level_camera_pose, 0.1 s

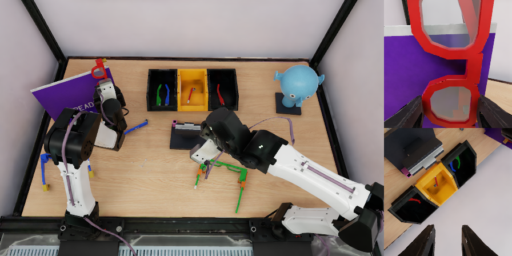R 54 712 413, -36 64 68, -75 -63 20, 25. L -313 822 643, -41 3 91, 91 2 41, 48. Camera 964, 1 87 50, 100 -1 0
R513678353464564568425437520025 L422705411459503591591502541048

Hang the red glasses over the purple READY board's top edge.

R513678353464564568425437520024 L421710410459507591591501541004
